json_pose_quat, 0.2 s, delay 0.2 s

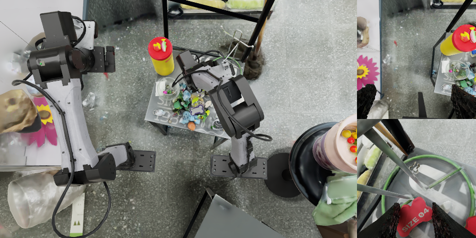R 369 -127 31, 47 -57 -67, -88 -36 -31, 42. L 273 261 318, 46 2 -89, 3 -100 -1, 94. Camera -30 -17 982, 20 4 -98, 6 -100 -3
{"right": {"position": [0.369, -0.127, 0.031], "rotation": [0.091, 0.725, -0.557, 0.394], "gripper": 0.042}, "left": {"position": [0.273, 0.261, 0.318], "rotation": [0.007, -0.971, -0.015, -0.239], "gripper": 0.094}}

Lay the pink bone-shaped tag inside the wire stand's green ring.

{"right": {"position": [0.367, -0.127, 0.030], "rotation": [0.091, 0.727, -0.558, 0.390], "gripper": 0.038}}
